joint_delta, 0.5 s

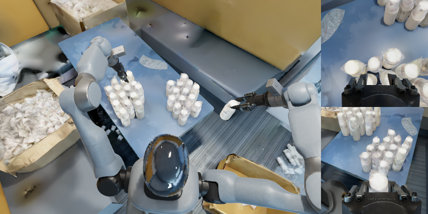R joints -50 -44 18 95 84 -13 -75, 393 -323 340, 24 55 -80, 91 -41 0, 40. L joints 98 73 -33 -67 -95 11 68, 591 262 219, 12 -26 -96, -93 -36 -2, 47. Camera -92 12 1170, 47 3 -88, 8 -100 1

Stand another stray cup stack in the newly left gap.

R500500500500500500500485 L544516458569551486550499
